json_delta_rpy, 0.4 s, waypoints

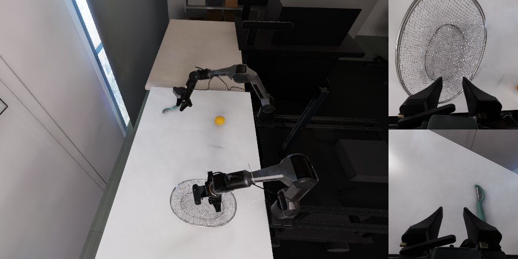R 540 -272 96, 40 31 -86, 55 -83 -4, 46. L 324 280 120, 10 -19 -98, 26 -94 20, 45. Camera 371 617 1001, 5 -62 -78, -100 -9 0

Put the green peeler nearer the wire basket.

{"right": {"position": {"x": 29.3, "y": -80.5, "z": -19.0}, "rotation": {"roll": -2.8, "pitch": -2.5, "yaw": 6.3}}, "left": {"position": {"x": 8.4, "y": -26.0, "z": 16.8}, "rotation": {"roll": 6.7, "pitch": -2.0, "yaw": 6.9}, "grip": 0.46}}
